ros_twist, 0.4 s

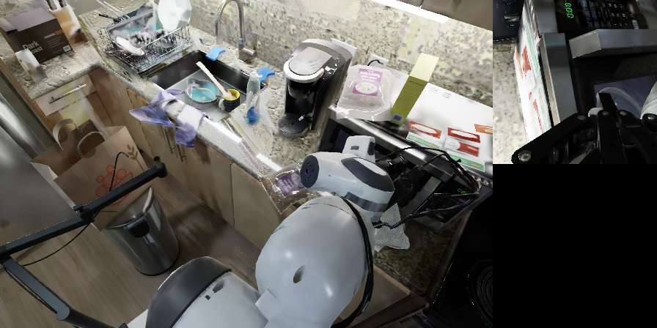R 80 -752 261, -31 -85 -43, 14 40 -90, 0. Camera -6 -142 889, 47 -39 -79, -63 -78 0

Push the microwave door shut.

twist: {linear: {x: 0.001, y: 0.000, z: 0.000}, angular: {x: 0.00, y: 0.00, z: 0.00}}
gripper: {position: 0.000}
